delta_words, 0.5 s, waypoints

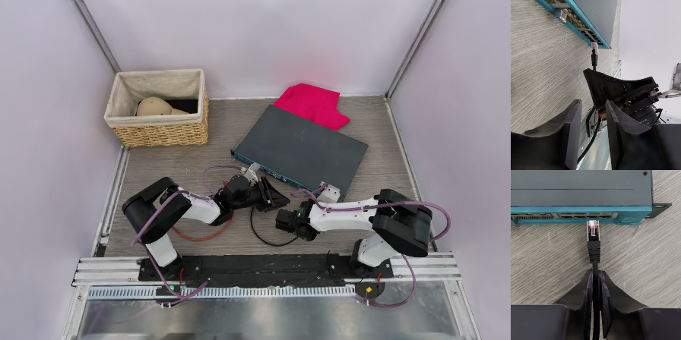R 195 915 351, 43 60 67, 85 -3 -52, 4. L 73 865 378, 87 33 36, 36 -93 -1, 25. Camera 951, -2 87 50, 100 3 0

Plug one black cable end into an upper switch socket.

R right 1 up 1 away 3 ccw 1 tipright 2 close 4 L open 1
